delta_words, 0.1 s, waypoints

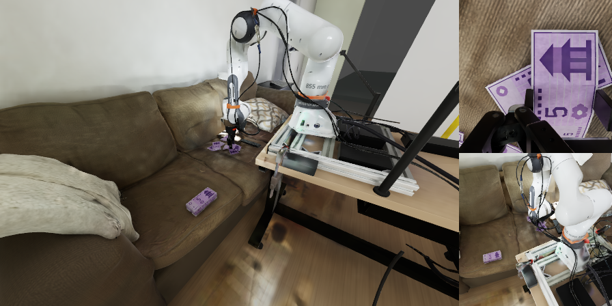R 17 588 979, 6 100 2, -26 4 -96, 62. Camera 779, 0 56 83, 100 0 0

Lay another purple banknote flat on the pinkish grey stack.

R left 20 up 43 near 87 tipnear 1 ccw 6 close 40
